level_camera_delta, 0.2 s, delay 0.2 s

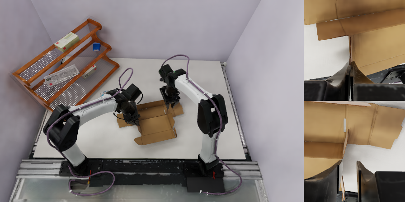R 138 877 505, -4 99 11, 95 0 32, 24. L -35 883 401, 31 94 12, 91 -33 24, 2. Camera 969, 4 85 52, 100 -5 0

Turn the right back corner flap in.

R496499519510453507500 L500500500500500500498
